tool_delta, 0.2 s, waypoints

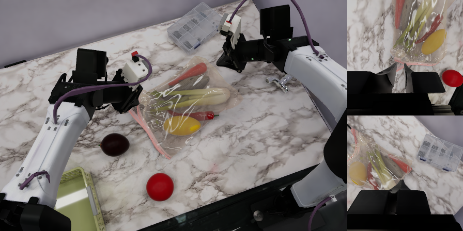R 139 607 389, -75 57 32, 40 1 92, 0. L -128 625 272, 54 75 39, 59 -1 -81, 24. Camera 743, -1 95 33, 100 1 0

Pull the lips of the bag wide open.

R492502501499497502500 L475517512502498496476
